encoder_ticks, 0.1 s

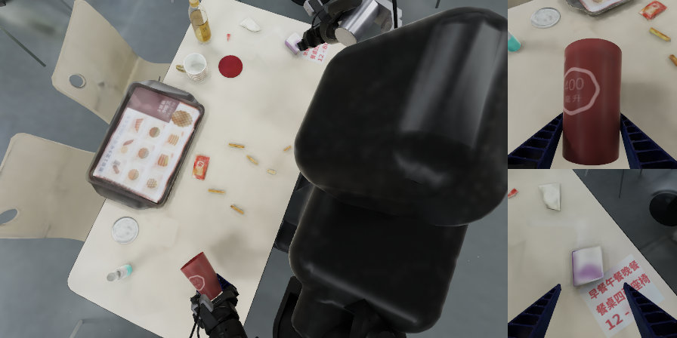R joints 27 -34 -26 -116 -36 60 -72, 236 -536 76, 51 -28 -82, -49 -87 -1, 84. L joints 50 75 -6 -119 12 -6 59, 203 344 81, 63 -36 -69, -50 -87 -1, 70. Camera 161 97 928, 7 -15 -99, -92 -40 0
2354,1663,1749,728,1634,2730,1226,84,2622,2899,1976,689,2182,1977,2721,70

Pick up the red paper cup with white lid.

2354,1663,1749,728,1634,2730,1226,83,2640,2911,1942,704,2149,1925,2749,68
